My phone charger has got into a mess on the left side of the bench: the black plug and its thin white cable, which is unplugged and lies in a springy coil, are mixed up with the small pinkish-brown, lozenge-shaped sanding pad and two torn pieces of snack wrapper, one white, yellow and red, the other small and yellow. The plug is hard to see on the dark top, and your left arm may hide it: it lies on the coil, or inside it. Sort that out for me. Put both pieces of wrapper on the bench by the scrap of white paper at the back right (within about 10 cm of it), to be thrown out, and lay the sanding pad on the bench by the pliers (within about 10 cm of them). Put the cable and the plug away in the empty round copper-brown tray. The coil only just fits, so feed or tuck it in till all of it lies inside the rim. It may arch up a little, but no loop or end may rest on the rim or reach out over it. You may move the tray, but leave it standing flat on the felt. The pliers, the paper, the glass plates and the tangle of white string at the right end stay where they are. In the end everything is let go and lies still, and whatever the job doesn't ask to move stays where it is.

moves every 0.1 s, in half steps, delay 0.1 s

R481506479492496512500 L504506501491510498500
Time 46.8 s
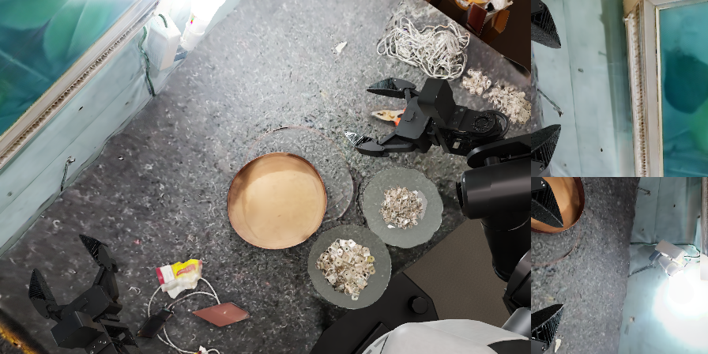C580 R541726320428558538547500588093e618718229 L404723255439524576578501563093e501721148

R461512456486492522500 L509514505483520496500
R441522427475488536495 L509514505473532498500
R424524407467484545495e535478446 L515520507464542496500e376454463
R429528401465482541493 L512522505459546496500e360434470
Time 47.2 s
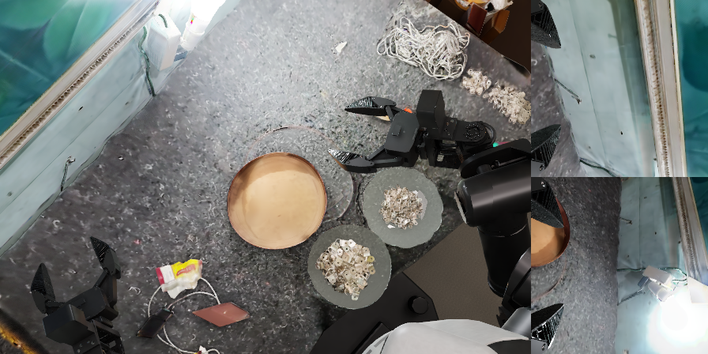C580 R529727308414544525537521591091e616717222 L407728257456539581589505546093e490718144

R429530395465480538495 L510522503456548497500
R420522387474476499494e525496532 L514524502457548495500
R422524384485468459500e497520605 L516522500457548495500
R411484382498460456494 L515526497454548495495
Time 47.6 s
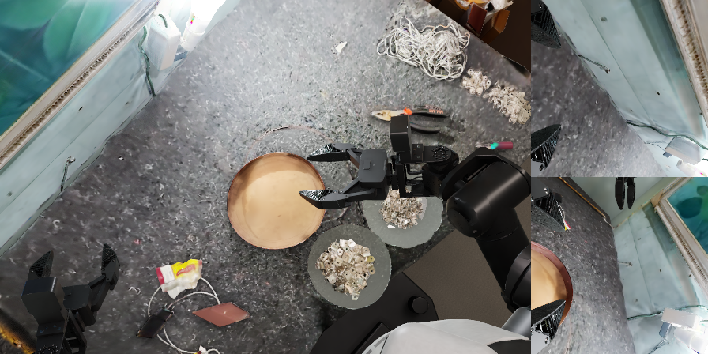C580 R514735286409541502522545587084e621715222 L413734257488565575599508509093e464702142

R413472389500462463495 L514526496456548497495
R437472436502476479500 L503512497474526499500
R448498419498470459500e428466709 L508518494476526503500
R431496384494460442500e391422764 L526530491466544503500
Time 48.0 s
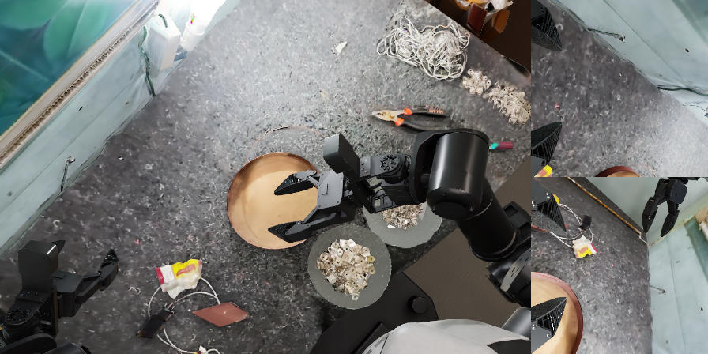C580 R500733269419557486514543589079e611718246 L416739257509581557598504479088e450687150

R424510354502448433493e348398769 L541540485467554514500
R430538341509444421493e300378745 L555546481473554522500
R452588346533444423492e293394676 L571550466475556523494
R472632363558446434495e300414600 L573544460476558525494
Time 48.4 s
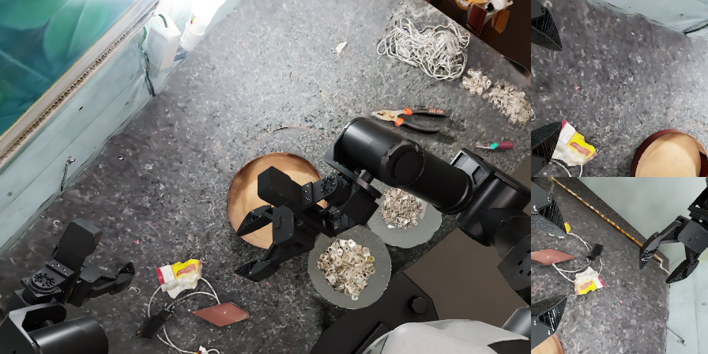C580 R486729251428563470502545589074e599714268 L424746254517592536585505448088e447680155

R483656381570450454494e329444528 L574540456476558525492
R482646388566452478495e364474474 L576538454476558522495
R487622416541464492495 L569542459476558522495
R490614447523478498500 L561548462478558523500
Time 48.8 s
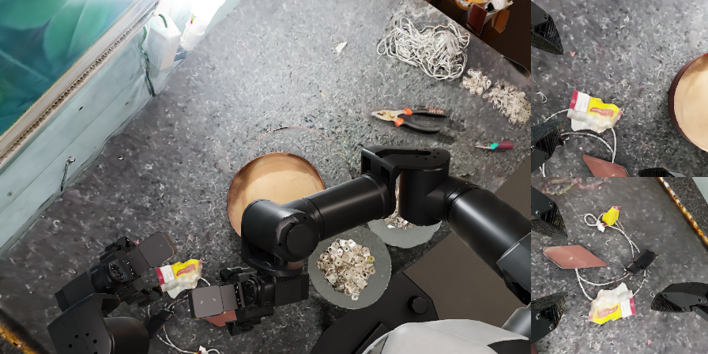C580 R479757225459590484478507597066e567704275 L441755244509599511550505414079e446679154

R499590473511490499500 L553572472484540515500
R507562482e497492510 L545594478491522508500
R503530500e493482523 L526588482493510502500
R504512511 L515572489
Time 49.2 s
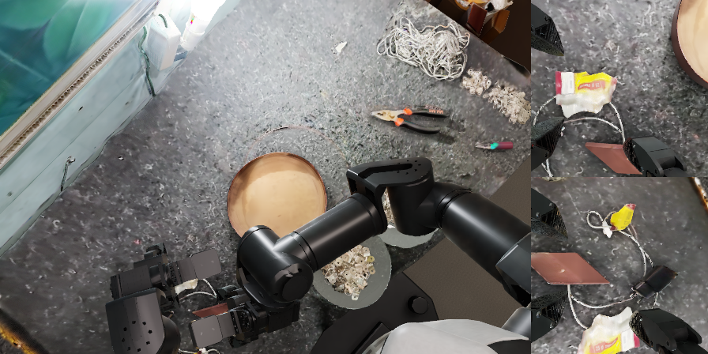C580 R478773219460591488472501596064e564705272 L450770240500600501527501404077e447681157

R499502504 L501534498
L504514495
L504504498
L504502498
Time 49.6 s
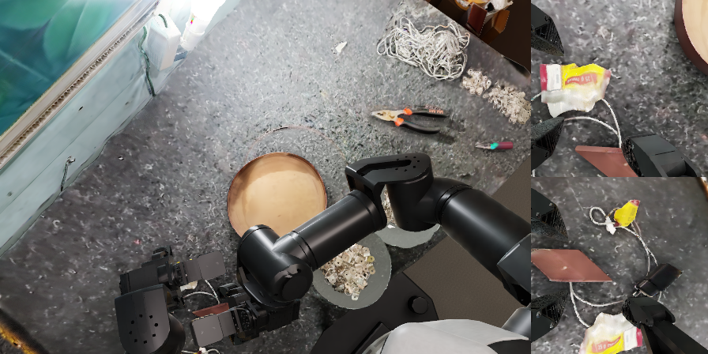C580 R478774219461591488471500596064e563704273 L450776239500600500527500404077e449684158

L503502500
L503504500
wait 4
R502504501 L501504498
R503508500498502499500 L501508498
R504510498 L503510497
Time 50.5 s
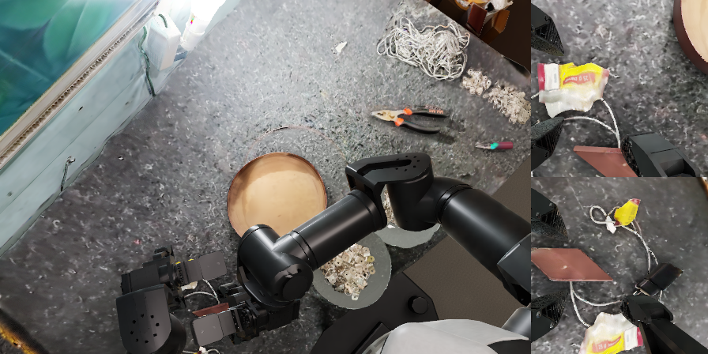C580 R478774220460591489472500596064e563704273 L451777239500600500526500404077e449684158

R504508498 L503508497
R504508498501502498500 L503508497
R504510498e498494506 L501510498
R504510493e498492509 L501512498
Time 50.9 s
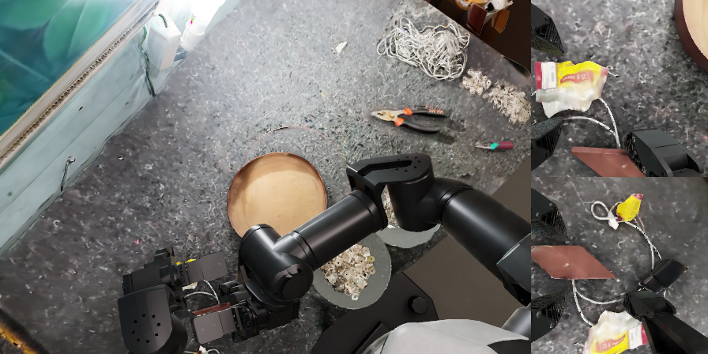C580 R478776220461591489473500596064e564704273 L451778239500600500527500404077e449685158

R502508501 L501508498
R502508501 L501504498
R500510500
R501512498
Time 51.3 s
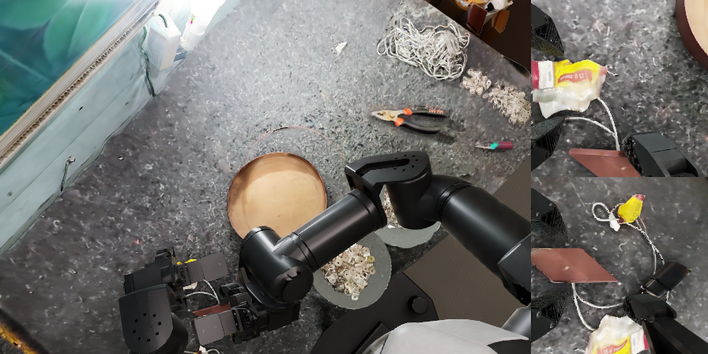C580 R479778219461591489473500596064e563704274 L451780238500600500527500404077e450686158

R503510500
R503510500
R501510498
R503510497
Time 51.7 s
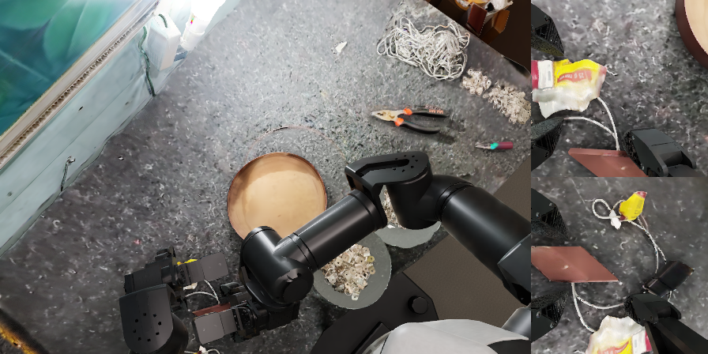C580 R478780220461591489473500596064e563704274 L451780238500600500526500404077e450686158

R503510497
R503510497e498494506
R500500500
R500500500500500500500
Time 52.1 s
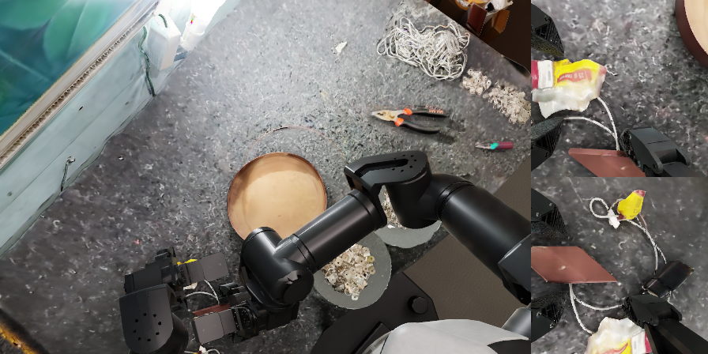C580 R478780219460591489473500596064e563703274 L451780238500600500526500404077e450686158

hold
hold
R503502497
R503496497
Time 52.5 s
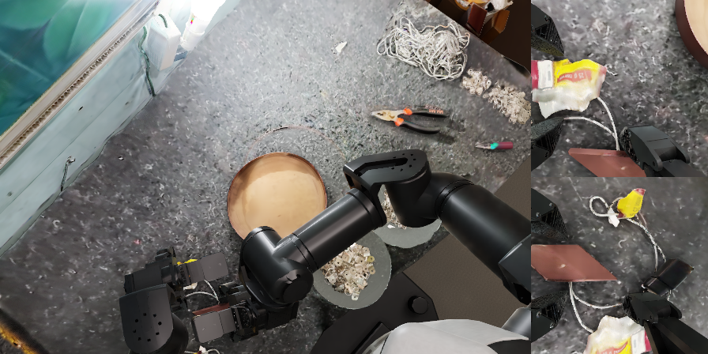C580 R477780220460591489474500596064e563703275 L451780238500600500526500404077e450686158

R503488497
R501490498500500500460 L500500500502500501475
R497494500500500500460 L500500500502500501475
R499498502500500500460 L500500497500500500481
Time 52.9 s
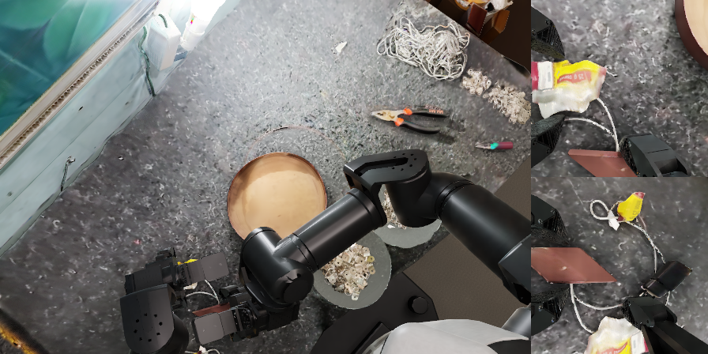C580 R478779219460591489473500596050e563703275 L451780239500600500526500403068e450686158

R499498502500500500460 L497500497500498500490
R499498502500500500460 L498500499500498500490
R499498502500500500460 L498500499500500500490
R497470500 L500472500
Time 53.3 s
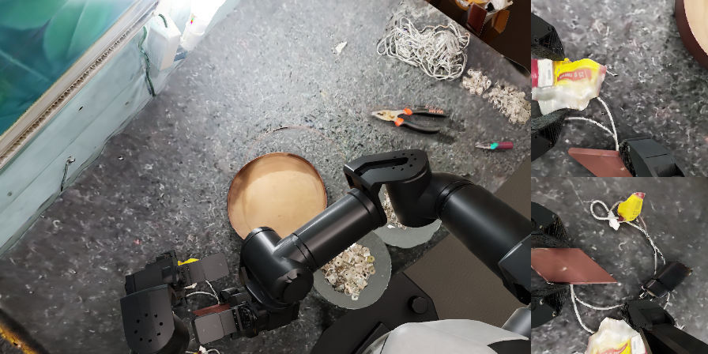C580 R478779219461591489473500596045e563703275 L451780239500600500526500404063e449685158

R497444500 L500444500
R493434499 L495432509
R494440498 L491434511
R494464498 L494460508
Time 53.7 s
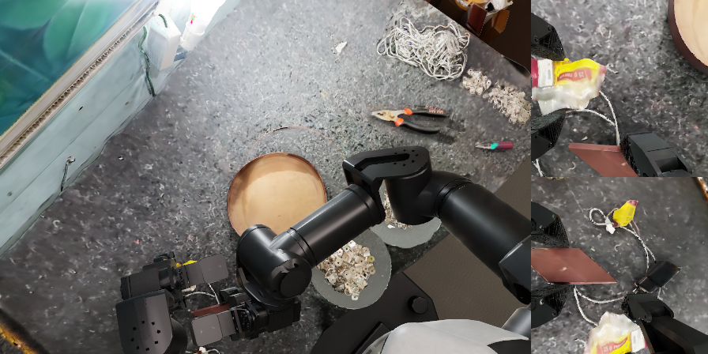C580 R479770220461592489474500596045e562702276 L452771237500600499526499404063e448683156

R494486498 L495482509
L496494505
L496494505
L496494505
L496494505
L497494503
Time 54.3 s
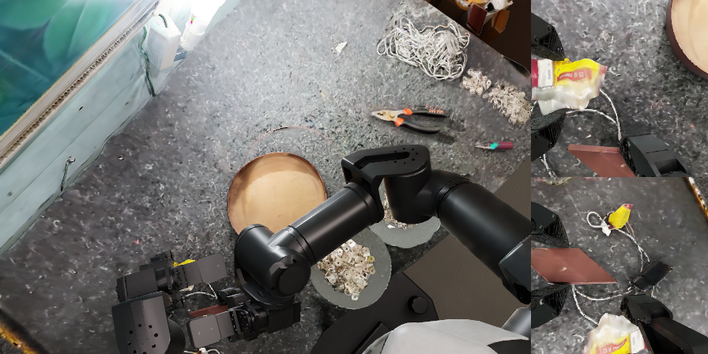C580 R478767220461591489474500596045e561701276 L451768238500600500526500404063e447682156

L499496502
hold
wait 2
R517484517500504500490
R533468533500510500490
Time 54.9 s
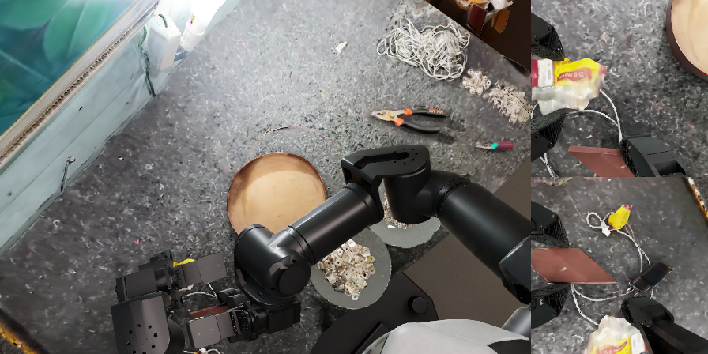C580 R479766220461591489474500597045e563701277 L451767238500600500526500404063e447681156

R562466563500518500490
R583466581500522500490
R597484596500524500490
R600496595500526500490
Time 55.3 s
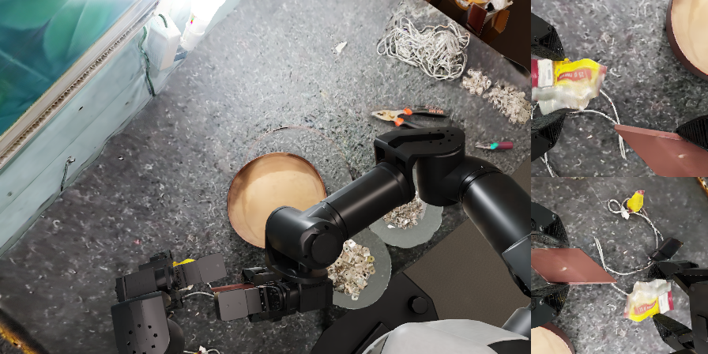C580 R492759233459591494486500599045e578700285 L451767238500600500526500404063e447681156

R606502598500526500490
R606502595500524500490
R607502599501524498490 L524484499500494500490
R606502598501524498490e641428510 L545468499500490500490
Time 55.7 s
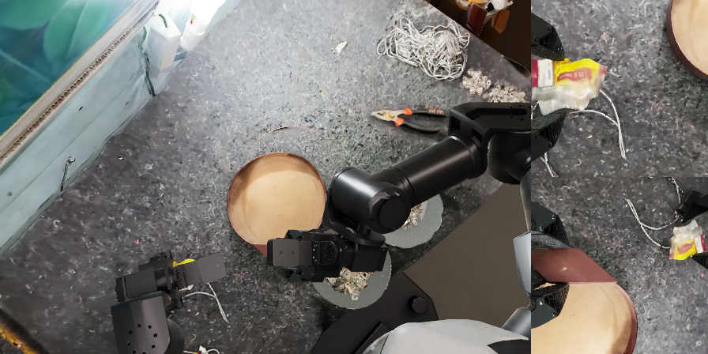C580 R513759253459591501504500600045e606692292 L452767238500600500528500404063e447681156

R606502601501524498490e635408502 L587462500501488498490
R609502597501526498490 L616462499501484498490
R610502599501524498490 L643482495500484497490
R613504596500522497490 L651502492500484497490
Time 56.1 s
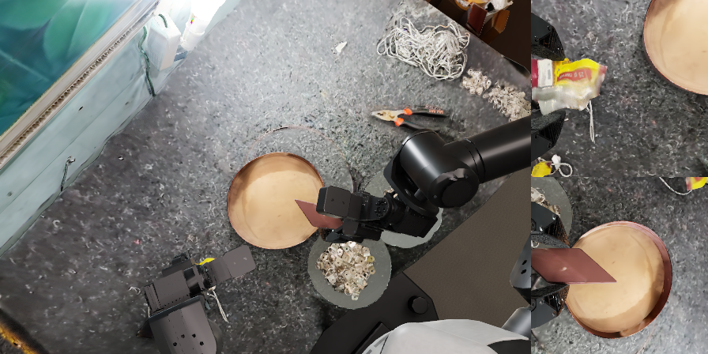C580 R533759273459591508522501597045e631671294 L467758238498600501541501409063e449684161

R615504600502524494490 L647514491498486496490
R616504598502524494490 L634516490498488496490e552536581
R617506597501522496490 L586544497500494500490e550546543
R620508599502524494490 L555582494
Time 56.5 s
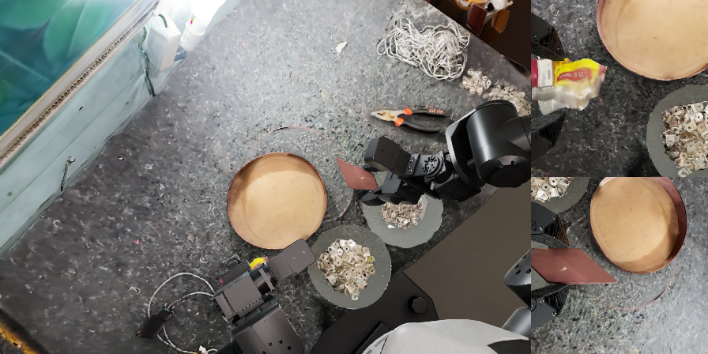C580 R554758293460591515539502592045e640639293 L493760237500600501552501414063e457690174

R616510595501524496490e488418487 L526586488
R610508590500522497490e488440490 L515574492
R585540564500516494490 L508556496
R552568541501510496490 L508546494
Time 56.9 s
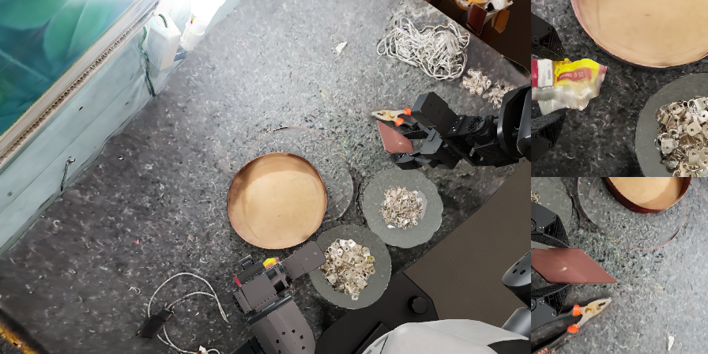C580 R575760312464591521553501585045e639625291 L497775237499600501551501414063e464699173

R519576511 L507526495498498499514
R509572505 L508510496498498499511
R503556500 L508502499500500497508
R502542501 L507504498
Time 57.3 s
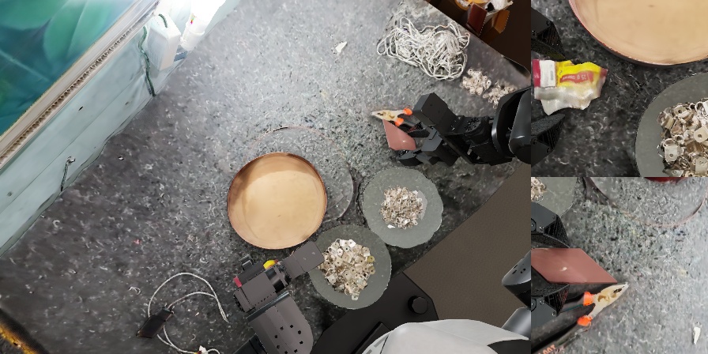C580 R579774315466591522555500583045e641637293 L497779236500600500552501415072e466702171

R502520504501500498514 L505504497
R503506503500500500509 L505504497
R499500504502500501507 L504504498
R502500504 L503502497
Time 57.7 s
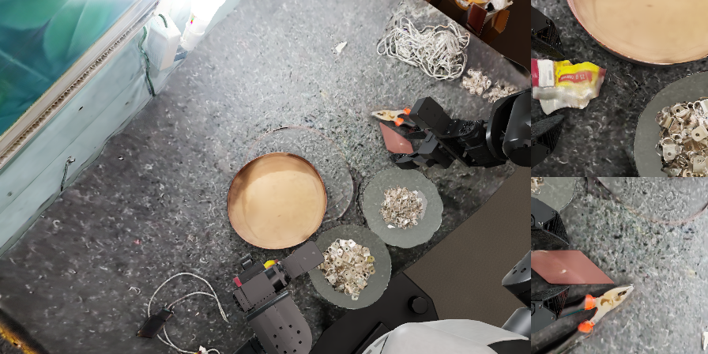C580 R579778315466591522555500583053e641641293 L497779236500600500552500415073e466702171

hold
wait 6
R500474500 L500474500
R500446500 L500448500
R487420491500498500500 L482416503
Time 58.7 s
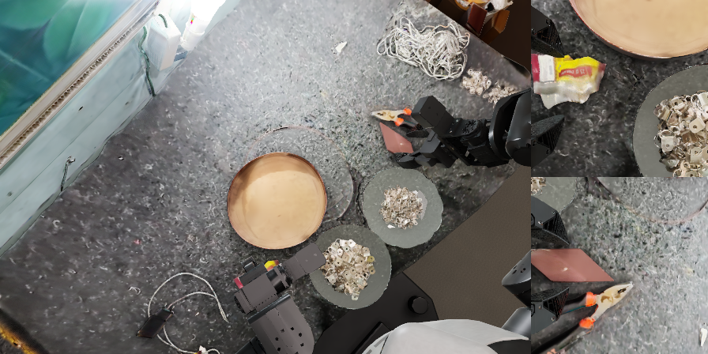C580 R579775315466591523555500583053e641638293 L499776235502600499552498415073e465701171

R476406479498496499500 L469400500
R445430451501482493500 L429422487503494505500
R418460430502468488500 L399452474503486505500
R393480409498464490506 L377480459500482503492
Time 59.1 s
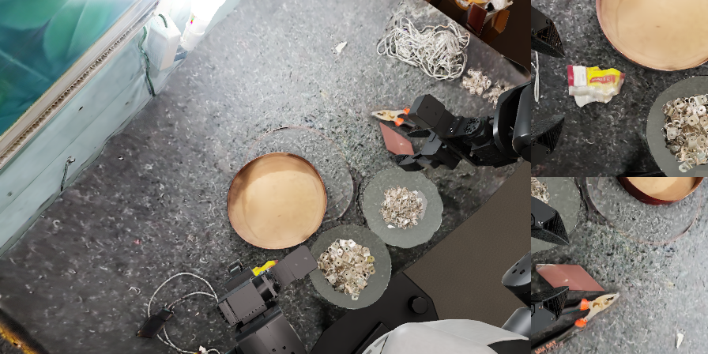C580 R574761308470593520548497588053e638628292 L490761232500600500555499416073e456691170

R388490410498464490506 L372490459502482501492
R391494413498468493508 L373498452500480500490
R418488449500480500505 L424496472501488498494e483476443
R422490452498484499500 L420496474502488501500e486472449
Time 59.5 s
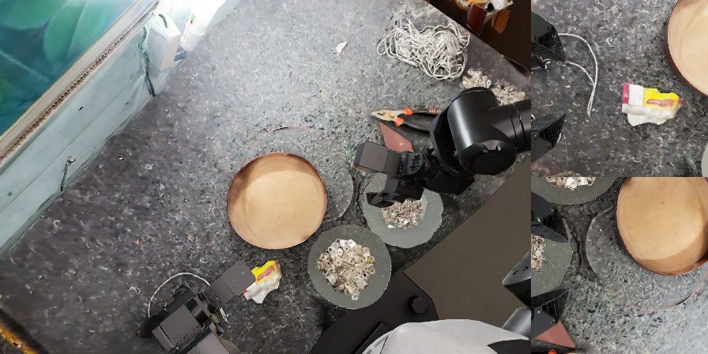C580 R556760290476596512525495597060e638652295 L467760224500600499564499423064e450687151

R446494468500486497500 L444492486502494501500
R408488438496478502500 L415498473500488503495
R409494428501470490500 L400506463500486500495
R378494399495464493506 L395530460500482503495
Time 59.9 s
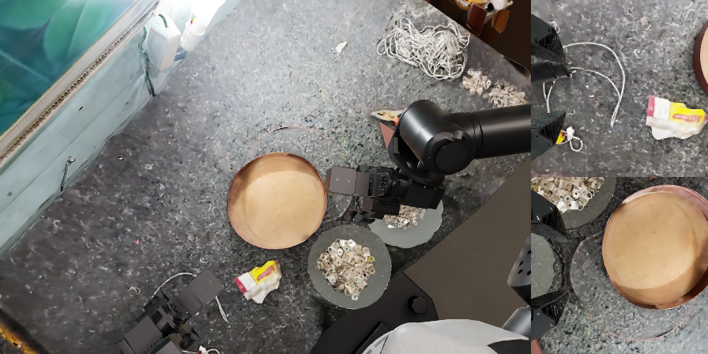C580 R544760280480598508511494599062e626679293 L452760219500600500567500426060e449684143

R389496411501464490506 L424554472502488501500
R396496409500464487507 L466560482
R399498409499462486500e315482514 L482552490
R398498413500462487505e314462500 L498528499
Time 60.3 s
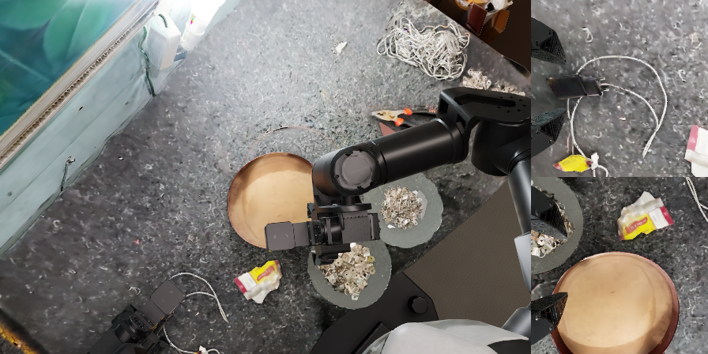C580 R523760259487599501486497599068e591691294 L439769214499600501572501431057e450684136

R398494419503464487500 L504510501
R405506420503464487505 L502500504
R410518424502462486500 L502500504
R437552447502478491500e404490431
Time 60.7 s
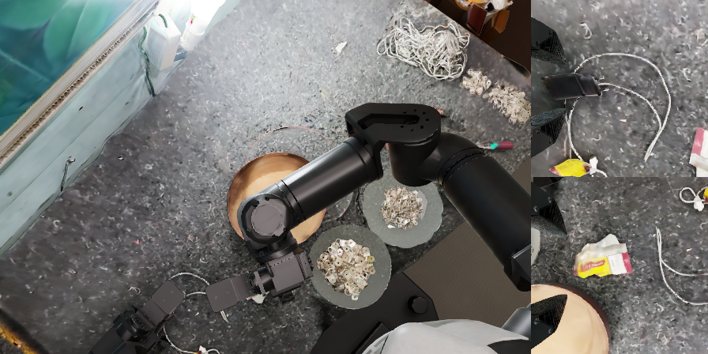C580 R503761241498600499460500591073e558687288 L439772213500600500573500431057e451685137

R461576469e457514448
R488570492
R500552487
R501524493e498502496
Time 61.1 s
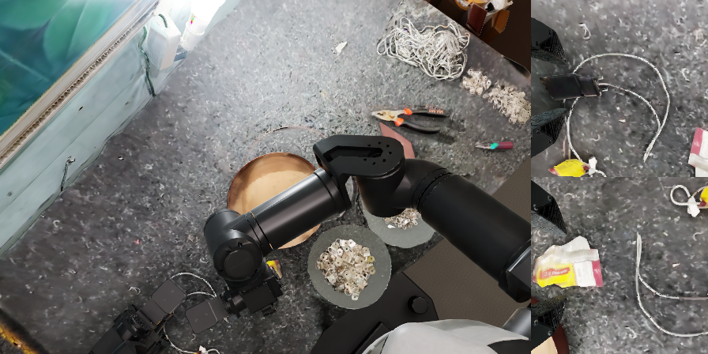C580 R496774236500600501454499589075e547689277 L439772214500600500572501431057e451685137

R500504494e493490505
R496496505
hold
hold
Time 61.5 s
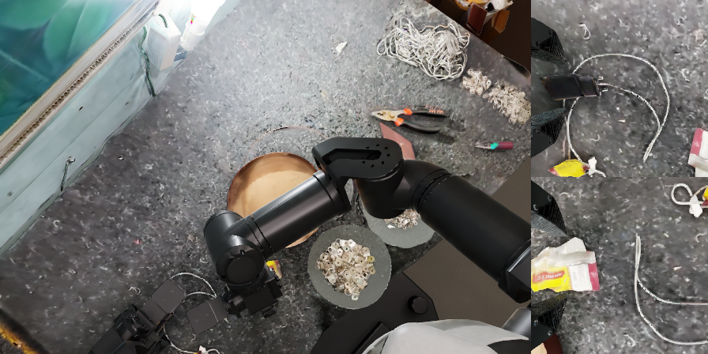C580 R496776235500600500454500589075e547689277 L439772214500600500573501431057e451685137

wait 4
L500504500500496500500
L498508499500492500500
L500510500498490499500
R503504500498498499500e490470515 L500510500498492499500
R504508501e487466518 L503510500500494500500
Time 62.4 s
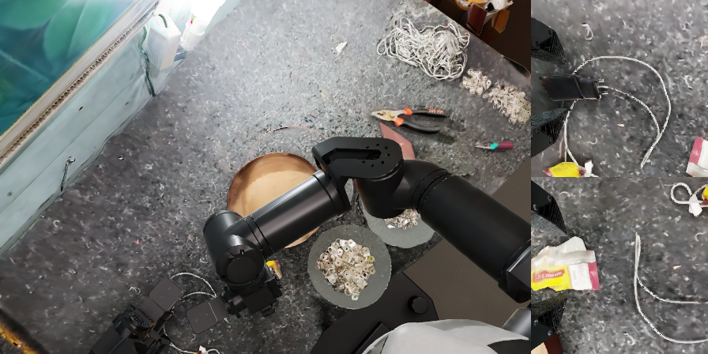C580 R496776234500600499454501589075e546688277 L439773214500600500576500435057e451686138

R504508514504496501500 L501510498
R505508507 L501508498498498499500
R503508500e491478508 L500508500
R503512500500498500500e488472508 L500508500
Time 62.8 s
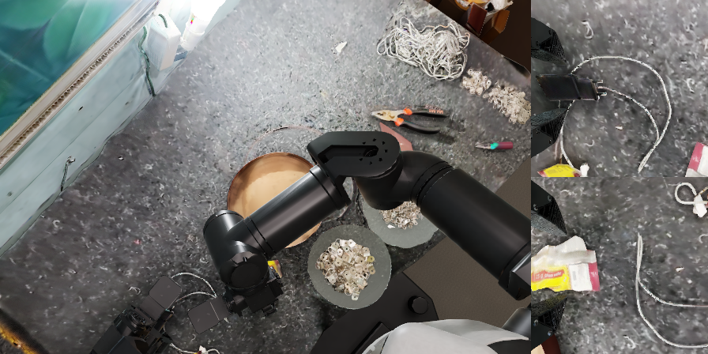C580 R497778235500600499453501588075e545684279 L439775214500600500578500438057e452687139

R504510508 L500508500
R503506503 L501508498
R500506497 L503508500
R500510497e492486501 L503510500
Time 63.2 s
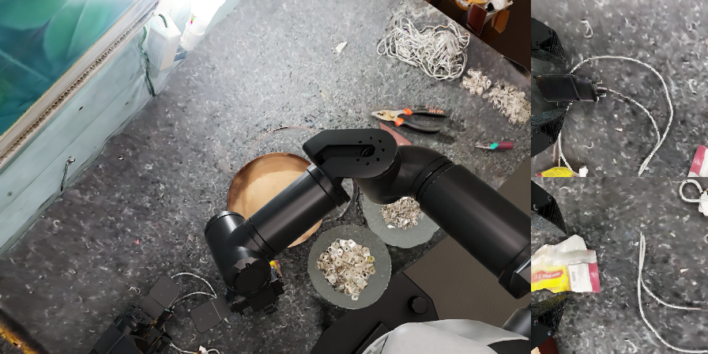C580 R497780236500600500452500588075e544681281 L439776214500600500578500438057e452688139

R501510496e489484501 L503510500
R502508504 L501506498
R500508500
R500508497
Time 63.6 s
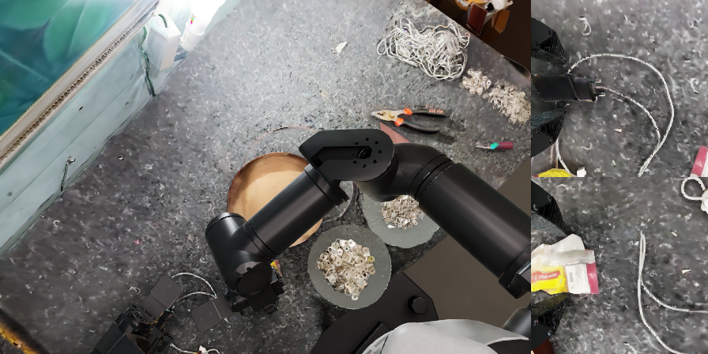C580 R497781236500600500452500588075e543679281 L439778214500600500578500438057e452689139

R500510497
R500500500
R500500500
hold
